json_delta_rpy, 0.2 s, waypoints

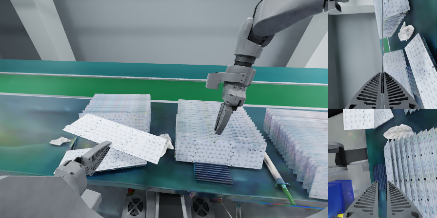R 133 -184 203, -25 17 -95, 93 -22 -29, 21. L 66 225 192, 95 -27 -14, -10 17 -98, 3. Base. Camera -235 26 568, 81 0 -59, 0 -100 0

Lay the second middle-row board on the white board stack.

{"right": {"position": {"x": 20.4, "y": -20.2, "z": -2.8}, "rotation": {"roll": -5.0, "pitch": -3.7, "yaw": 5.9}, "grip": 0.20}, "left": {"position": {"x": 6.0, "y": 18.8, "z": -17.6}, "rotation": {"roll": -1.2, "pitch": 5.5, "yaw": 8.3}, "grip": 0.00}, "base": {"forward": -0.6, "left": 0.0, "turn_left": 0.0}}
